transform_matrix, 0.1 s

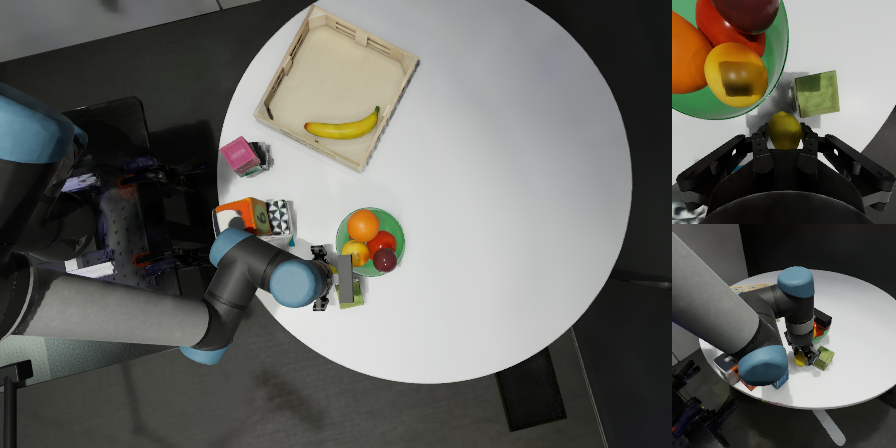R 531 -234 41, 14 -3 -99, -18 -98 0, 47. Camera 562 -201 990, 2 8 -100, 97 -22 0
matrix: 0.973 -0.185 0.139 0.531 -0.182 -0.983 -0.028 -0.234 0.142 0.002 -0.990 0.041; gripper: 0.047

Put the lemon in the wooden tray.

matrix: 0.973 -0.183 0.137 0.528 -0.181 -0.983 -0.027 -0.232 0.140 0.002 -0.990 0.065; gripper: 0.007
